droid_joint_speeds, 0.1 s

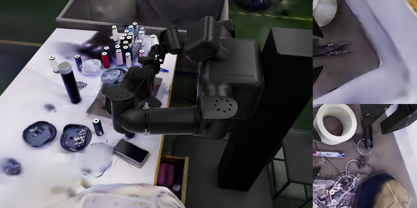R joints 14 -50 0 -142 -13 69 48, 342 -209 265, 24 46 -86, 85 -52 -4, 37. L joints -96 12 -115 -100 -32 -23 -55, 354 -77 261, 20 -20 -96, 56 83 -6, 41. Camera 114 755 1325, 10 -64 -76, -99 -16 0

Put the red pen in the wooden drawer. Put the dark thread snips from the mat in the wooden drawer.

[0.01, 0.02, 0.10, 0.12, 0.06, -0.13, -0.06, 0.71, 0.30, 0.05, 0.17, 0.10, -0.28, -0.14, -0.12, 0.66]
